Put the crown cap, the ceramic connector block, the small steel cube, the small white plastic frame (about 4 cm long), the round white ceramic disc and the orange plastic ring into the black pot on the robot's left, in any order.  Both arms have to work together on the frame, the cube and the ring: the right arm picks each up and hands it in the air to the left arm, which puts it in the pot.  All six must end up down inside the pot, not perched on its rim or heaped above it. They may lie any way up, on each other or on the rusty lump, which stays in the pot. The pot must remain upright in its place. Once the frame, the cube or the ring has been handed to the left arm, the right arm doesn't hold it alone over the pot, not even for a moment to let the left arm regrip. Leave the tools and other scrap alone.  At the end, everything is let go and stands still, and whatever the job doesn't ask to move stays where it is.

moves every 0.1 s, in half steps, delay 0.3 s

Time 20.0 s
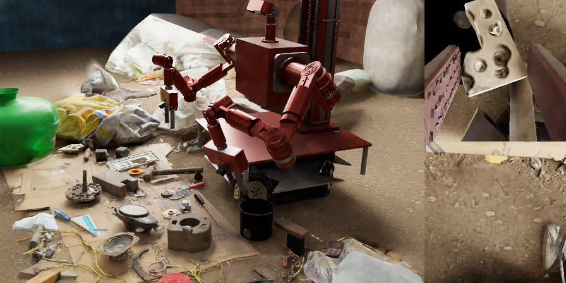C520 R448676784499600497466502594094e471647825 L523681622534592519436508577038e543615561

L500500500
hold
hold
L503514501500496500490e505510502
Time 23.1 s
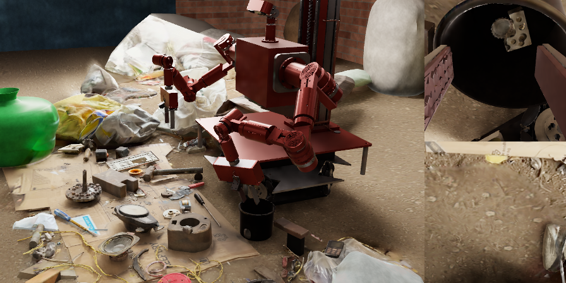C520 R448676784499600497466502594094e471647825 L531690611535592520422516561048e556616554

hold
hold
hold
hold
hold
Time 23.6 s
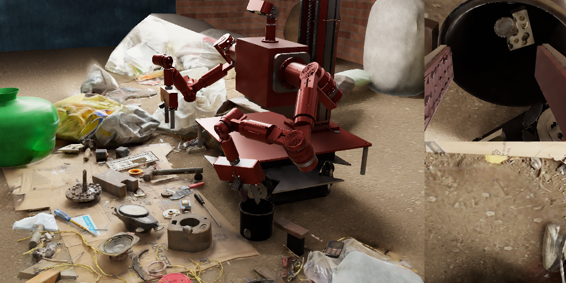C520 R448676784499600497466502594094e471647825 L532690611536591519423517561048e556615554

R494502494498504501500e499500498
R478506481495516498500e496500489
R459510464491530496500e493500476
R441516448487544498500e491502468
R425526441486554496500e492502461
R417536439487560493500e490500453
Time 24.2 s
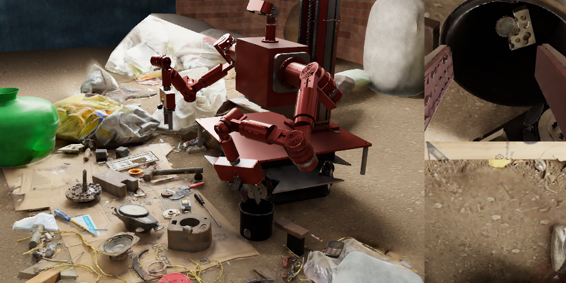C520 R445677782501600495475505597094e471648823 L532690611536591519423517561048e556615554

R414546441492564493500e489498449
R414558445495566491500e489496444
R422566452498566492500e492496445
R434572461503562494500e495494446
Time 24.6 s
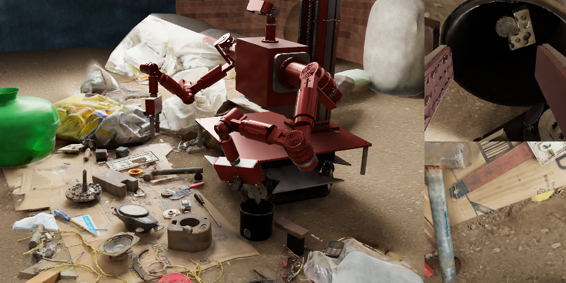C520 R428684769500599486518514597094e469648814 L532690611536591519423517561048e556615554

R447576468506556494500e496492447
R463576475508548493500e496492452
R474570482509538495500e497492458
R483556487508530498500e499494466
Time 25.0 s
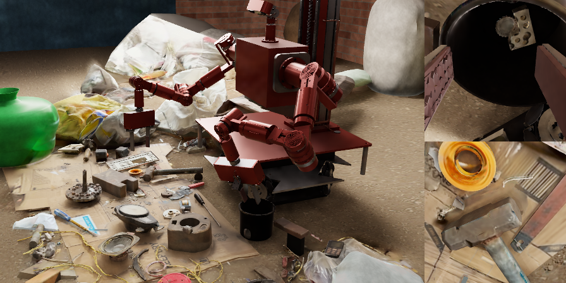C520 R414697761499599486559512580094e467647804 L532690611536591519423517561048e556615554

R491540492506522499500e499494473
R497524495503512498500e500496484
R499508498e499498494
R499502498
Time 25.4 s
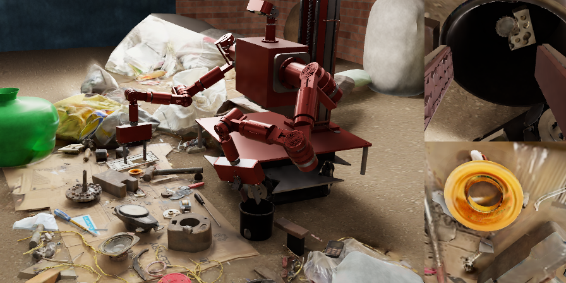C520 R407713757498600493582505556094e467645794 L532690611536591519423517561048e556615554

hold
hold
hold
R503510489503500501500e497496495
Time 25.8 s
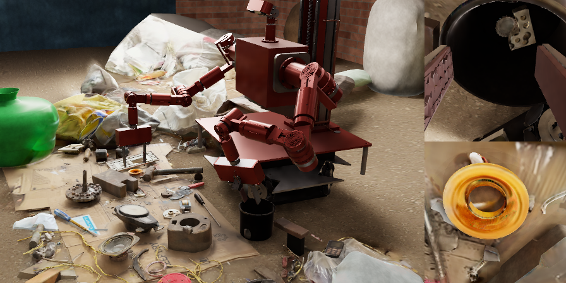C520 R407715757499600494584504553094e466644792 L532690611536591519423517561048e556615554

R508536473508502498500e488486484
R505552472510508497500e480474477
R498538488509508500500e483478482
R499514498e493490492
hold
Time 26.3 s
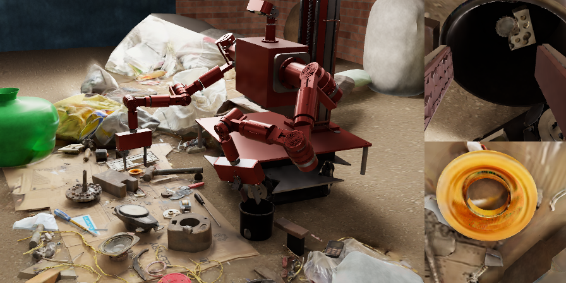C520 R408719754499600497585502552094e465643791 L532690611536591519423517561048e556615554

hold
hold
hold
R500500500500500500460
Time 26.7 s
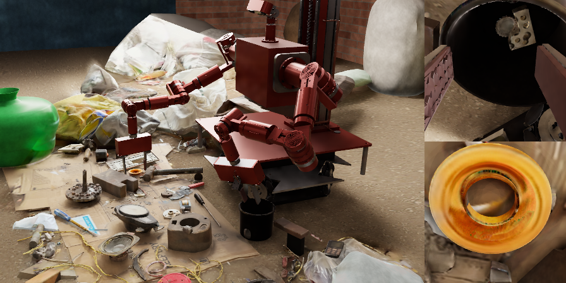C520 R407724753500600501587500549094e463641789 L532690611536591519423517561048e556615554

R500500500500500500460
R500500500500500500460
R500500500500500500460
R499500498500500500460
R500500500500500500460
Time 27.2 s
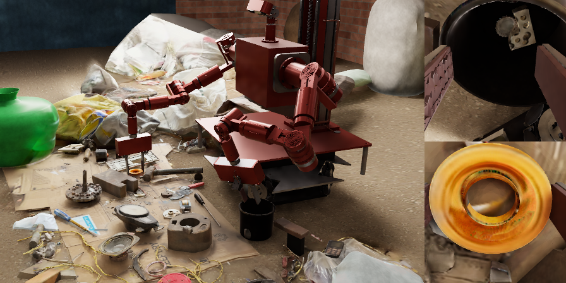C520 R407724752500600501587500549068e463641789 L532690611536591519423517561048e556615554

hold
hold
hold
hold
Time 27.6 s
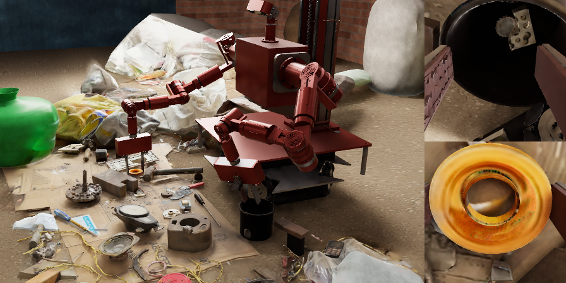C520 R407724752500600501587500549068e463641789 L532690611536591519423517561048e556615554

R500482500e500498500
R497448502496500497490e497496499
R497442506495502496490e497494499
R498472505e497496499
R499494503
R501502502
hold
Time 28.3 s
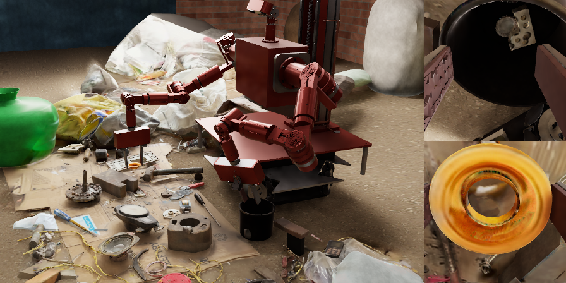C520 R406715751500600498587501549068e463640788 L532690611536591519423517561048e556615554

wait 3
R499498487497500502490e501500497
R500490452487504505490e506506499
R506480409475506509490e511514499
R520466372466508510490e518520499
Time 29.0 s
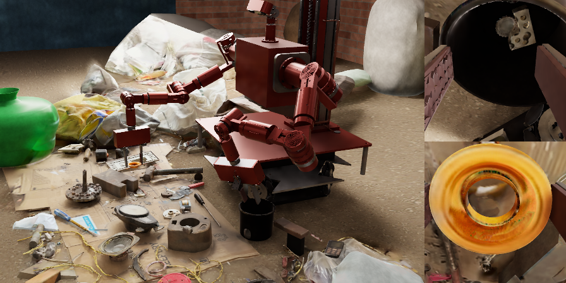C520 R407714752500600498587501549068e463640788 L532690611536591519423517561048e556615554

R543454345457508506490e522524499
R572438326450504501490e527528499
R603428329448502493490e528528500
R629418342450498485490e529528502
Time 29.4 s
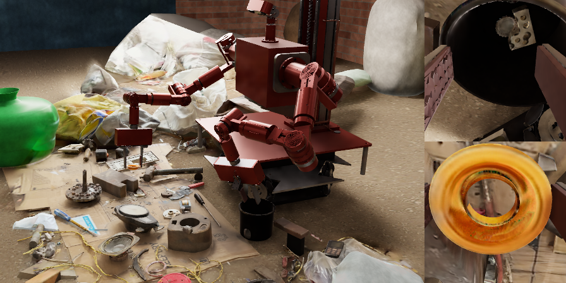C520 R409708730494597478590515542068e466643789 L532690611536591519423517561048e556615554

R640414366454494480490e525524500
R635424397462494478490e523520501
R614440429473494481490e519516501
R569464463486496487490e512508500
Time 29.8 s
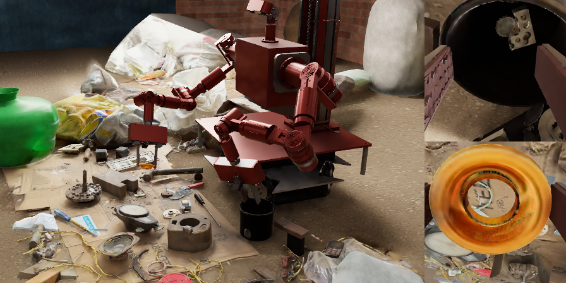C520 R433692695500582443592523533068e472649789 L532690611536591519423517561048e556615554

R525488488495498496490e504502500
R503498498
hold
hold
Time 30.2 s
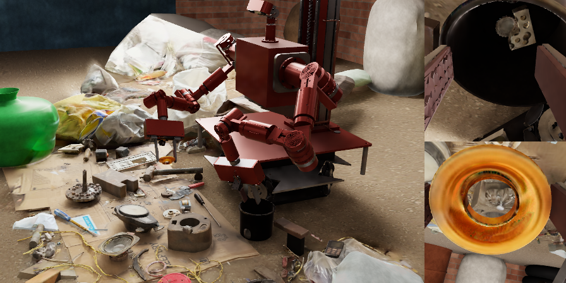C520 R452681681511570430593518533068e475652789 L532690611536591519423517561048e556615554

hold
L480506514506504506500e494506506
L427516550517512522500e477520520
L364520597528520542500e457538538
L318510637536526560500e442550556
L288486665540532571500e436554570
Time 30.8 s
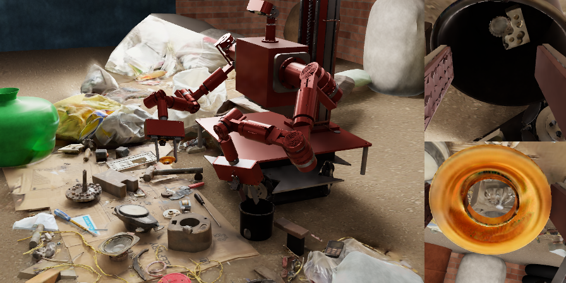C520 R453681681511570430593518533068e475652789 L528691614532592522425511565048e555617556

L287458675539532577500e436552582
L304432670534530577500e443546583
L335420648526524570500e451538580
L380426613519516554500e464526566
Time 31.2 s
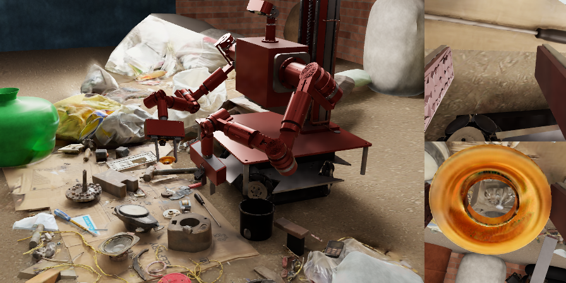C520 R453681681511570430593518533068e475652789 L488690645496590544447460575048e543626568

L431450569511510533500e478514542
L475480525504504511500e493504516
L497496504
hold
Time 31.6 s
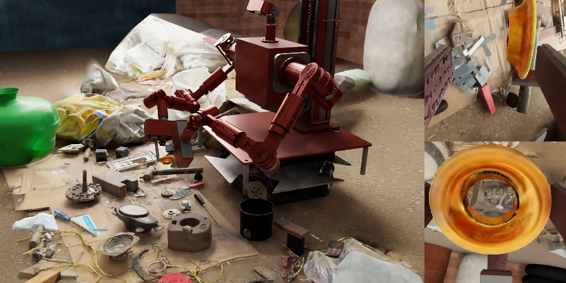C520 R453681681511570430593518533068e475652789 L457675673466571562486431571048e534634583

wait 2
L487520519e492506518
L473560554e480516550
L474564563e479518556
L487532530e491508528
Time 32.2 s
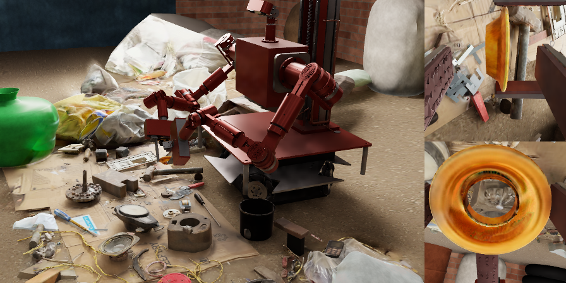C520 R453681681511570430593518533068e475652789 L455673675465569563488430570048e533634584

L499502507
hold
hold
hold
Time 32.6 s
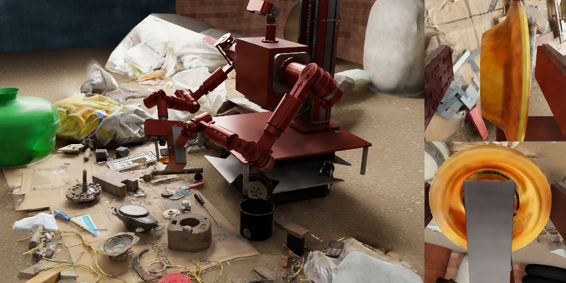C520 R453681681511570430593518533068e475652789 L451684684465569563488430570048e530637593

L500502500500500500460
L500500500500500500460
L500500500500500500469e508518514
L500502500500500500484e508518514
L502502503500500500485
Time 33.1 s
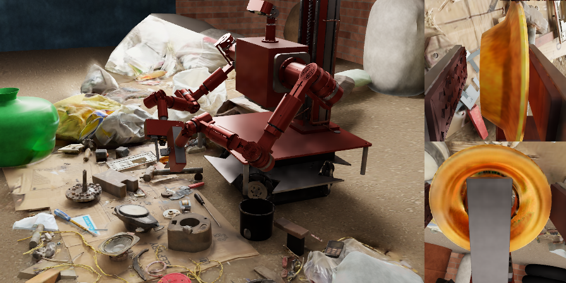C520 R453681681511570430593518533068e475652789 L451684684465569563488430570031e530637593

L500500500500500500485
hold
hold
R500500500500500500527
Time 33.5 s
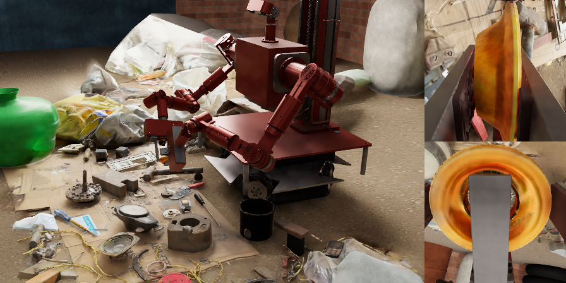C520 R452681681511570429593518533068e475652789 L450683684465569563489430570016e531639594

R500500500500500500527
R500500500500500500519
hold
hold
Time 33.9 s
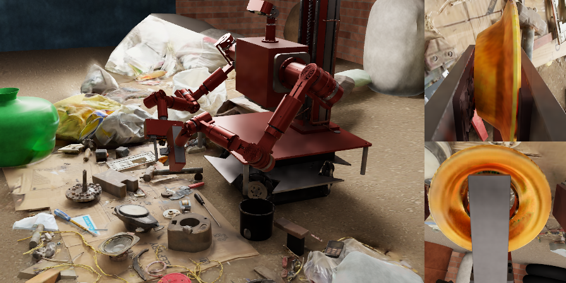C520 R452680681511570429593518532084e475652789 L450683684465569563489430570016e531639594

hold
L509506488500498496490e504498491
L533518456499492482490e513490465
L567532416496484465490e524480436
L602540383493478451490e538468412
L631536357490474441490e549454396
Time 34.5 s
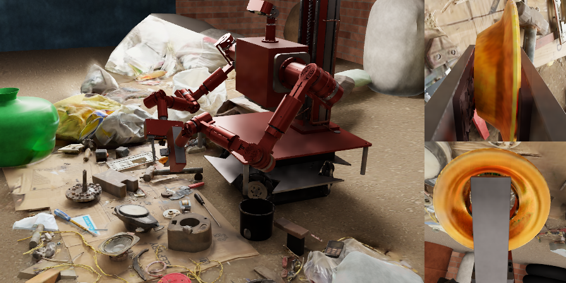C520 R452680681511570429593518532094e475652789 L452684681466570563485430570015e532638591

L657526343486468434490e564440390
L680510346485464433490e574430394
L685492359483464434490e579424405
L678476377483466438490e576424423
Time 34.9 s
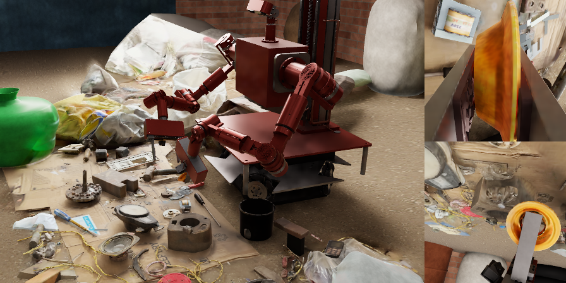C520 R452680681511570429593518532094e475652789 L476692655486583554447447567015e541631573

L658466402484472447490e571430439
L621468430487478461490e555446460
L571478460492486477490e535466476
L526492485497496490490e511486491
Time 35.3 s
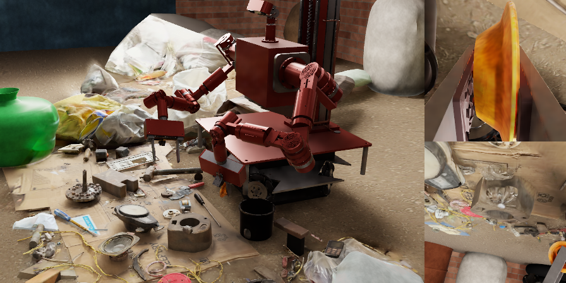C520 R452680681511570429593518532094e475652789 L515690627516588544416489553015e556616555

L505498497
hold
hold
hold
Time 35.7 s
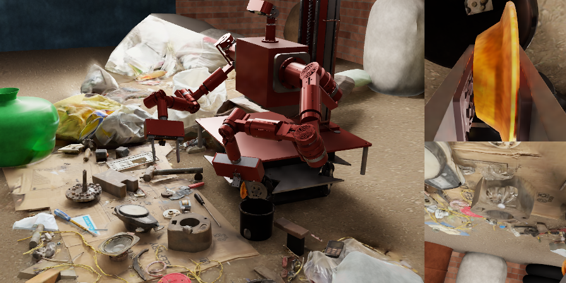C520 R452680681511570429593518532094e475652789 L528686620526587541411505545015e563610550

L500514500498500501490e503508501
L505548502495500503490e508532507
L515584506493500504490e517556513
L522602511493502504490e525572520
L528604514494502506490e529574523
L530586517494502506490e532560521
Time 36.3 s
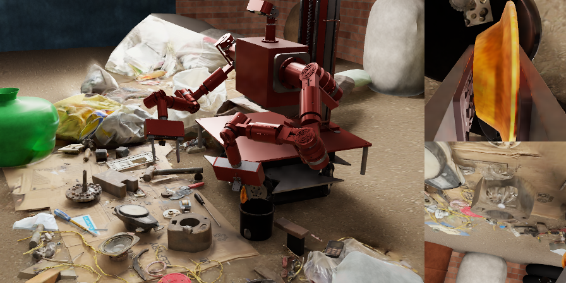C520 R452680681511570429593518532094e475652789 L529693619525589539411505546015e564614551

L520552512e520538514
L510520506e510514506
L503504501
L500500500
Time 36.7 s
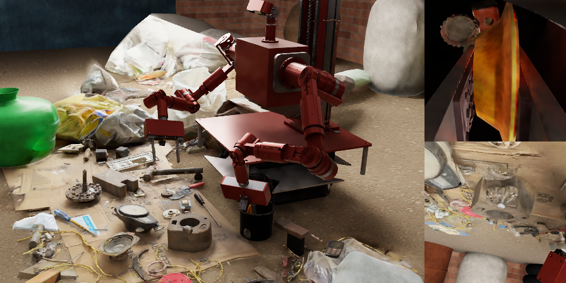C520 R452680681511570429593518532094e475652789 L535712622522591534412504547015e569627555

hold
hold
L500500500500500500514
L500500500500500500511
L500500500500500500505e511516508
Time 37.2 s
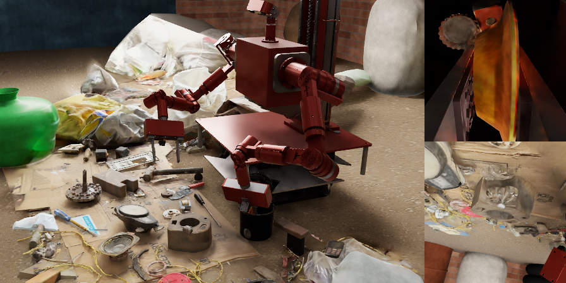C520 R452680681511570429593518532094e475652789 L536714623522591534412504547015e570629556

Le511516508
hold
hold
hold
